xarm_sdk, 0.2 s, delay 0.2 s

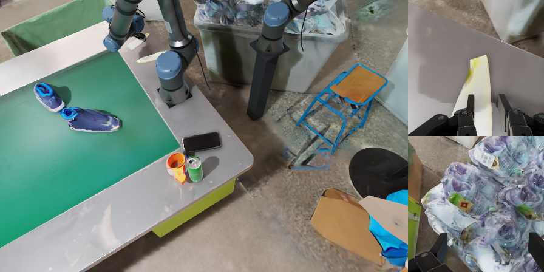R 372 -362 420, 49 2 -87, 1 -100 -1, 88. L 445 279 17, 24 -44 -86, -88 -47 0, 29. Camera -845 591 1106, 43 -22 -87, -52 -85 -4
right.set_servo_cartesian([372.2, -361.7, 420.2, -179.1, -29.3, 0.2])
right.set_gripper_position(850)
left.set_servo_cartesian([445.2, 279.2, 17.2, -179.7, -30.2, -62.3])
left.set_gripper_position(279)

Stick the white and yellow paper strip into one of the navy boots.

left.set_servo_cartesian([446.0, 279.4, 14.8, -179.8, -30.2, -62.2])
left.set_gripper_position(274)
